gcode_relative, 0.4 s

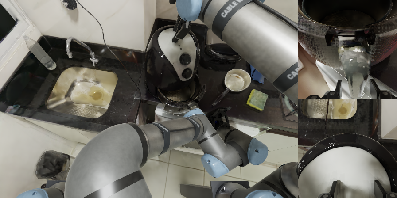R 605 -109 330, 4 31 -95, 99 -13 0, 58. L 363 -238 52, 65 34 -68, 46 -89 0, 46. Camera 89 -4 773, 45 0 -89, 0 -100 0

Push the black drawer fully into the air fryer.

T2 G91 G1 X15.1 Y9.4 Z-2.3 A0.6 B-1.2 C0.0 S46.4
